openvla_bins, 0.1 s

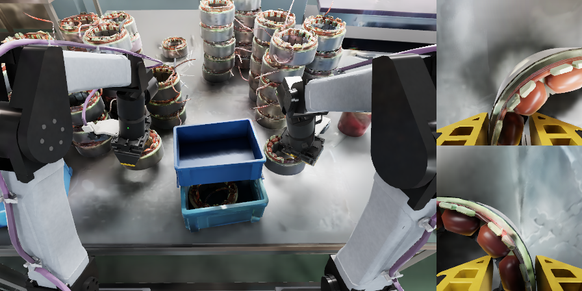R 227 30 653, 31 49 81, 75 40 -53, 28. L -223 32 629, -21 75 63, 5 -64 77, 28. Camera 556, -1 -68 -74

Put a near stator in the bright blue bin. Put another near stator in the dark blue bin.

128 129 126 122 128 128 0 129 128 128 127 129 127 0
